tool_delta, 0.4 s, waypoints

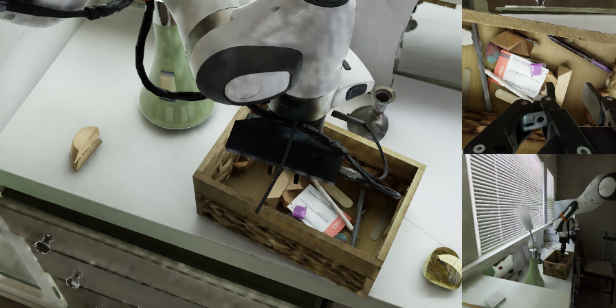R 80 738 491, -2 100 1, -93 -3 36, 36. Camera 879, 0 82 58, 100 0 0

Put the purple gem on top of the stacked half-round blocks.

R487468528504501498499
